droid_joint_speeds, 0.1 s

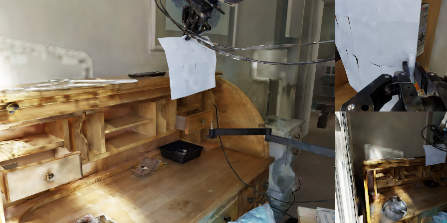R joints -15 -20 -5 -113 -19 133 104, 551 -253 585, 53 -41 -74, 71 -27 65, 9. Camera 273 700 531, 34 -91 -22, -94 -35 0

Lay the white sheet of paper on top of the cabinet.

[-0.03, 0.26, -0.16, 0.20, 0.10, 0.29, -0.14, 1.00]
